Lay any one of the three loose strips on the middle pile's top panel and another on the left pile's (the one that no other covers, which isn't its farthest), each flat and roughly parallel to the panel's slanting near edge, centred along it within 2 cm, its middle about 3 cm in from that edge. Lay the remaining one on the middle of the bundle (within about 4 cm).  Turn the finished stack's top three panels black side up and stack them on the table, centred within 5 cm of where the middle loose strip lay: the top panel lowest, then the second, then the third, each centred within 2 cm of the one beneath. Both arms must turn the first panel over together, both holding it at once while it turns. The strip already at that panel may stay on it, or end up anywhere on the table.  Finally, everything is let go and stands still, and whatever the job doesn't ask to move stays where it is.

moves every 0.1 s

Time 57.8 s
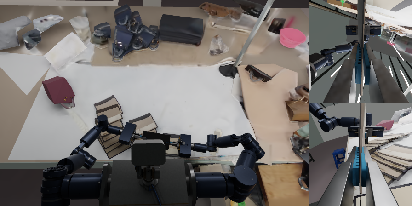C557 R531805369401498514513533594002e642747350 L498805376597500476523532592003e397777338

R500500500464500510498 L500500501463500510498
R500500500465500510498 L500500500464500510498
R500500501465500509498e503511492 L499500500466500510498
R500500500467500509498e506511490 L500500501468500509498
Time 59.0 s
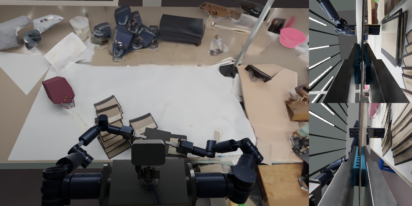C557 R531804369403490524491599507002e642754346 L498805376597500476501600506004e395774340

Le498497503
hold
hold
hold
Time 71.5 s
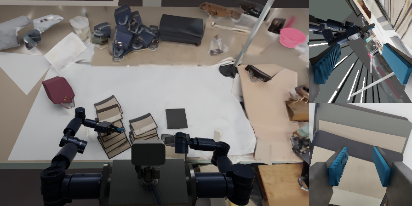C557 R549821374500595530598494518034e613769345 L457800386597501477513579560056e385759350

R493482463526473493500
R494483463526474492500
R494485464527474493500e493516486
R495488465526474493500e493517484
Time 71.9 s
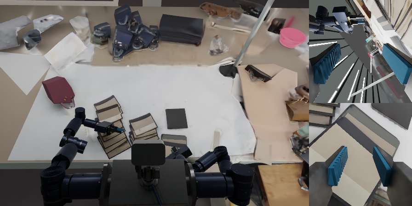C557 R547814358490576565582470548034e610774340 L457800386597501477513579560056e385759350

R497497465525480484506
R498506467525486477506
R496511467524487475500
R498513470524487475500e474525459
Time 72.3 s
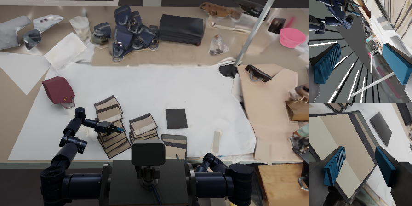C557 R547817345494549587553428545040e596783330 L457800386597501477513579560056e385759350

R498514471524487475500e495529447
R500516471525488475500
R500522475523493476500
R499526482522497478500
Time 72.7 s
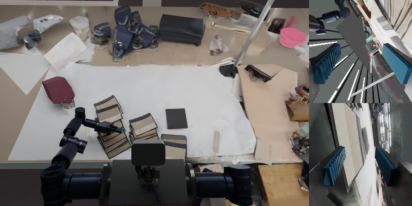C557 R547825334493516598516403517040e592792310 L457800386597501477513579560056e385759350

R499528490518501482500e491510451
R500530497514504486500e491507448
R502517498507503493500
R500503498
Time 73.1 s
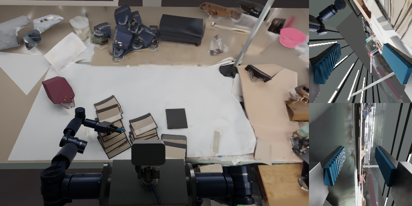C557 R547834333498500600500400500040e588794295 L457800386597501477513579560056e385759350

hold
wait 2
R501500512
R502500524
R502500526
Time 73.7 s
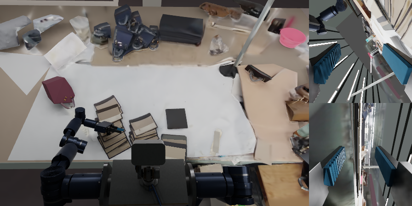C557 R547834339498500600500400500040e589794299 L457800386597501477513579560056e385759350

R501500524
R501500513500500500460e507500505
R500500503500500500460e505501498
R500500500500501500478
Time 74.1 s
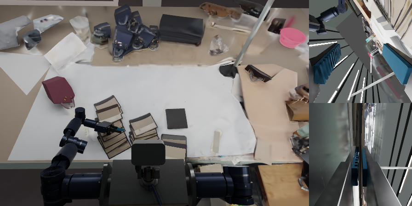C557 R547834343498500600500400500004e591794302 L457800386597501477513579560056e385759350

hold
hold
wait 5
R501483502
R501466504
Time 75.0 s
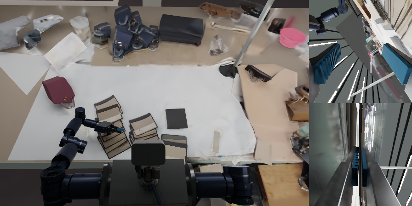C557 R547829344498501600499400500004e592793304 L457800386597501477513579560056e385759350

R501463510500500514496
R502465514501500528496e523498515
R503465520501500536496e528498511
R506466526500500541496
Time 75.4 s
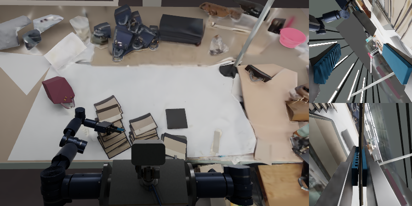C557 R548816349498500600535406501004e599792311 L457800386597501477513579560056e385759350

R505471530500500542496
R506476533500500542496
R506483535499501541496e529496503
R506487537498501541496e528497500
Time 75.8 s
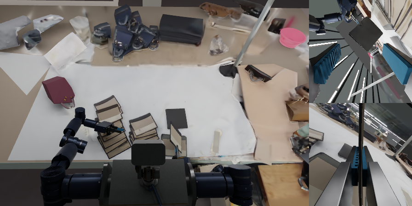C557 R550804365498502600589455503004e611789318 L457800386597501477513579560056e385759350

R508491539498501541496
R506493540499501541496
R506497542498502541496
R506500543497502541496
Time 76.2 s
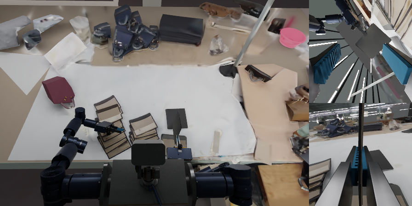C557 R552802383498505600598520501004e619786321 L457800386597501477513579560056e385759350

R507502543497503541496
R507505542497503540496
R507507542496504540496
R507509541496504541496
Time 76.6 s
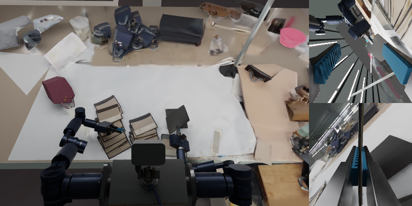C557 R554804401498511599566575493004e623783324 L457800386597501477513579560056e385759350

R506511540496505541496
R506512538494506540496
R506511533495506536496
R504511527496505531496
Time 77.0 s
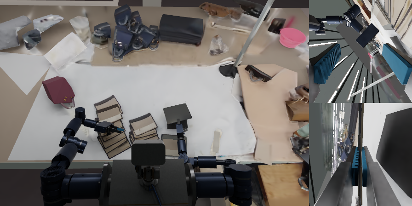C557 R557809416498519598513597481004e625782325 L457800386597501477513579560056e385759350

R502506515497503516496
R500501504
hold
hold
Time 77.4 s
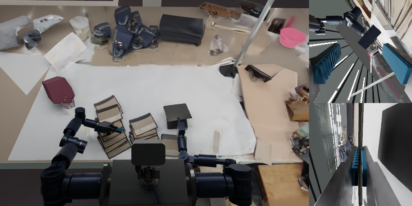C557 R558811419499521598504598479004e624782326 L457800386597501477513579560056e385759350

hold
R500511503493500499496
R500522506486500497496
R499521505489500498496
R499517504493500499496
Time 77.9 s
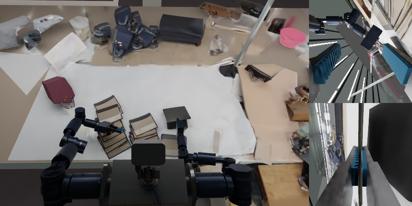C557 R557818421499535594508593465004e623781327 L457800386597501477513579560056e385759350

R500514502496500499496
R500512500
R500507500500500501540
R500501500500500500540
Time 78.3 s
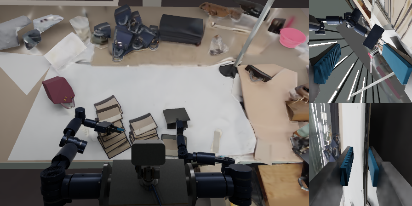C557 R557822421499537593508593463030e622781328 L457800386597501477513579560056e385759350

R500500500500500500540
R500500500500500500540
R500500500500500500536
R500500500500500500516
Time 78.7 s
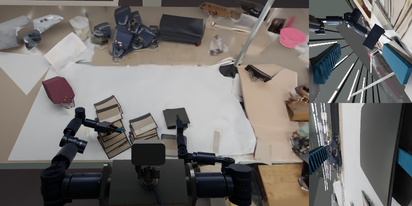C557 R557822421499537593508593463090e623781327 L457800387597501477513579560056e385759350

hold
hold
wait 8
R500500488
R500500477
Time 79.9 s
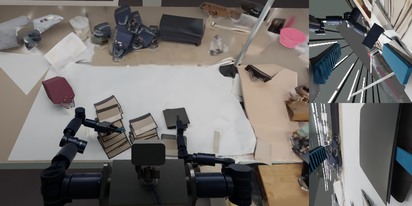C557 R557822418500537593508593463091e623782326 L457800387597501477513579560056e385759350

R499497471
R500493469
R501481470
R500470472
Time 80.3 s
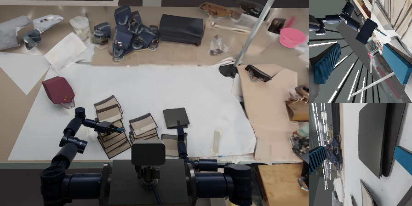C557 R557816405499537593509593463091e625784321 L457800387597501477513579560056e385759350

R500476479
R501484486
R501492493
R500498498
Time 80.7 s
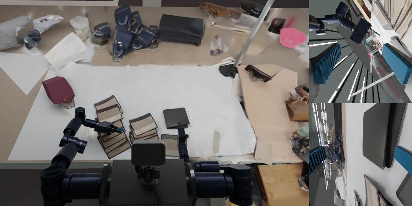C557 R557809400499537593508593463091e626785319 L457800387597501477513579560056e385759350

hold
hold
hold
hold
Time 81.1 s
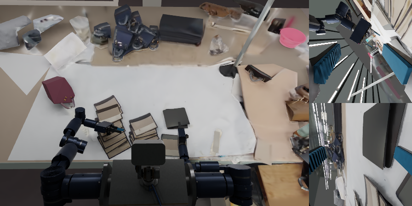C557 R557809400499537593508593463091e626785319 L457800387597501477513579560056e385759350

hold
hold
hold
hold
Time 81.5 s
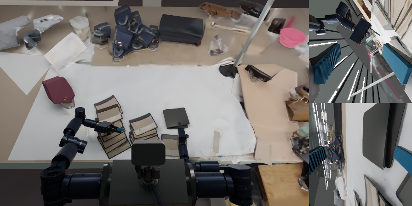C557 R557809400499537593508593463091e626785319 L457800387597501477513579560056e385759350

hold
hold
hold
hold
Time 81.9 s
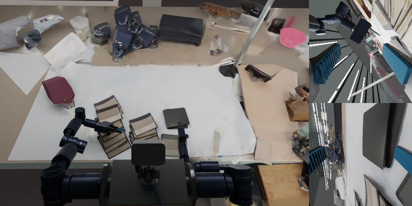C557 R557809400499537593508593463091e626785319 L457800387597501477513579560056e385759350

done
